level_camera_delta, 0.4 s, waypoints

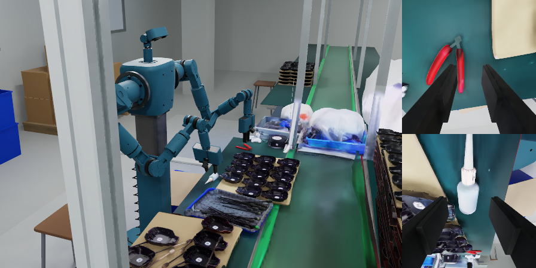R 53 843 1762, 17 94 30, -87 1 49, 44. L 284 836 2184, 1 100 1, -55 1 -83, 27. Camera 913, 0 34 94, 100 0 0

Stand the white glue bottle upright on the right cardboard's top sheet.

R498504501500503501501 L502499494500500500499
